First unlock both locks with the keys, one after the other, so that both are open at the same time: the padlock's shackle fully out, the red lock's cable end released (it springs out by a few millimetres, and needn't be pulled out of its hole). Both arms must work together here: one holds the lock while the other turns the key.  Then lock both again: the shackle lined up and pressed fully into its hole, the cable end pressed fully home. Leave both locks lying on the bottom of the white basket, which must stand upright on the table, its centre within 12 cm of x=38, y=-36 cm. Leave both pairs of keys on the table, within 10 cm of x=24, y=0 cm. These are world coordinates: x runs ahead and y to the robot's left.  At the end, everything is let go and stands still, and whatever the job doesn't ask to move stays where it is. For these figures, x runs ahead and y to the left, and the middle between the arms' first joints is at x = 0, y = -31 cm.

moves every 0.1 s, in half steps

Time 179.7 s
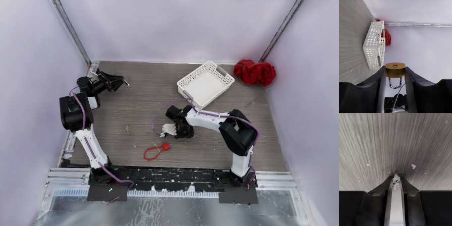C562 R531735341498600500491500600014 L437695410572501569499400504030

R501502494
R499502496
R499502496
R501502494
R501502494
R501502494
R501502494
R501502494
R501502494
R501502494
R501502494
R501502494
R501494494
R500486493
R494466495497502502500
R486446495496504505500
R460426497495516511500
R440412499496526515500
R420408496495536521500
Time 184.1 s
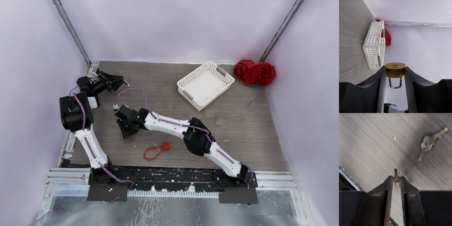C562 R444727337443581515572540557015 L437695410572501569499400504030

R467476536513520515500
R476478535514516512500
R482476533514512509500
R488480531513510508500
R491486529513508508500
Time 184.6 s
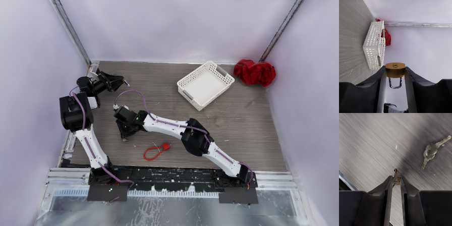C562 R441729338442579517573542554015 L437695410572501569499400504030

R493486527512508506500
R494488526514508505500
R499490526512508503500
R499490526512508503500
R500488524511508502500
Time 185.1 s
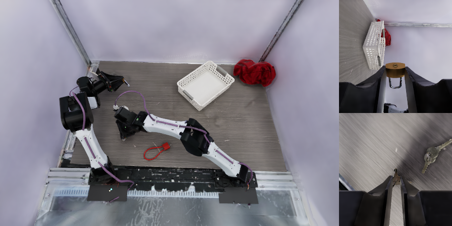C562 R440731339440578518572543554015 L437695410572501569499400504030

R500484524511508502500
R500482524511508502500
R500480524512508503500
R500480524512508503500
R501480522510508503500
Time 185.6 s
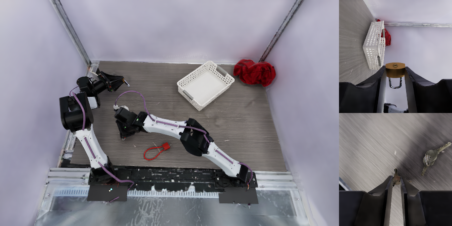C562 R439731340440578519573542554015 L437695410572501569499400504030

R503480518508506501500
R505480511506504501500
R505482506
R504482505
R502482503
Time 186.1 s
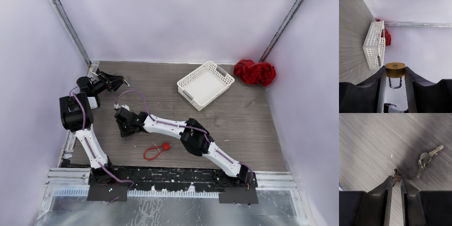C562 R440731342441577524574540554015 L437695410572501569499400504030

R500482500
R500482500
R500484500
R500488500
R500494500
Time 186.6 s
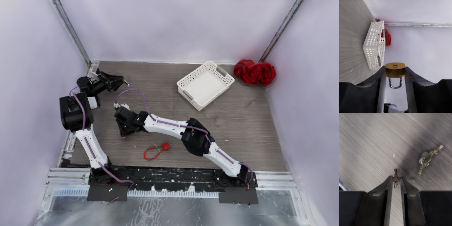C562 R440729342440576524574541554015 L437695410572501569499400504030

hold
hold
hold
hold
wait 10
R500502500500500500520
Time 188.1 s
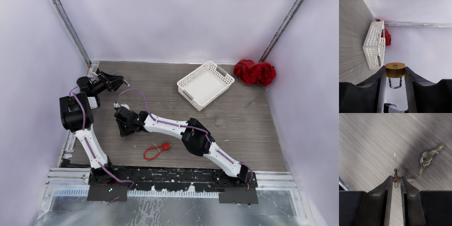C562 R440729341440576524574541554016 L437695410572501569499400504030

R500502500500500500520
R500502500500500500517
hold
hold
hold
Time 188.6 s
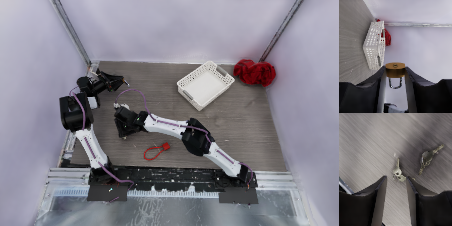C562 R440729341440576524574541554034 L437695410572501569499400504030

hold
R498494501
R498486501
R502464503
R506440505502500499500
R528416522502498496515
R545392539505498496515
R566394551505498494511
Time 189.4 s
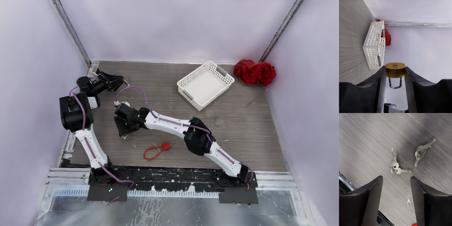C562 R443725342443579522575539554048 L437695410572501569498400504030

R577400555507498493500
R576408551507494493500
R555432532505494494500
R556442529504492492500
R560448531506492491500
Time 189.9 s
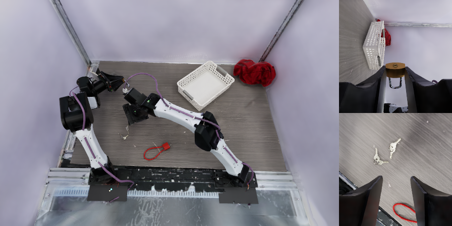C562 R457713352449582524578533554048 L437695410572501569498400504030

R571444540505492489500
R556444533505494494500
R561446540506494495500
R565456539506492495500
R575464542505492494500
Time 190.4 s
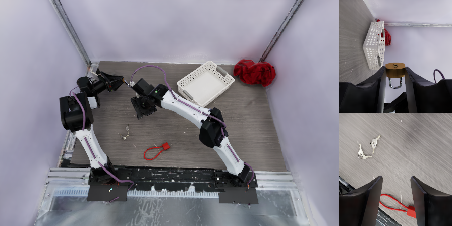C562 R469708360453585524578527556048 L437695410572501569498400504030

R562474531505492494500
R571486533503494490500
R572494531502492489500
R582496534501492487500
R566492526502492489500
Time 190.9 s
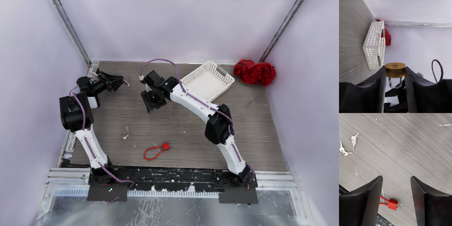C562 R482707368457587525579522558048 L437695410572501569498400504030

R570488531502494489500
R571488530502492489500
R580488536503492488500
R566488526503492490500
R572486531503492490500
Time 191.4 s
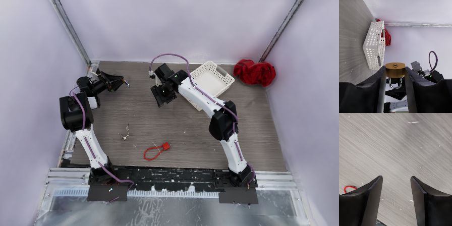C562 R495707377462589526579517559048 L437695410572501569498400504030

R574488530502492489500
R582490534501492487500
R566490526500492490500
R568488532503492490500
R565486535503492490500
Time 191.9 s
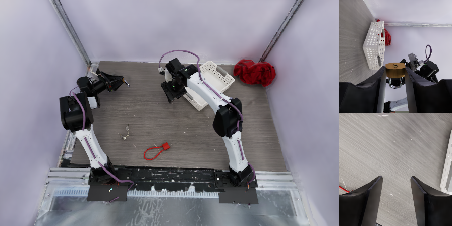C562 R508708383467591526579512560048 L437695410572501569498400504030

R572486541505492489500
R557486535504492492500
R564496540503492490500
R568508539502492489500
R575512545501492487500
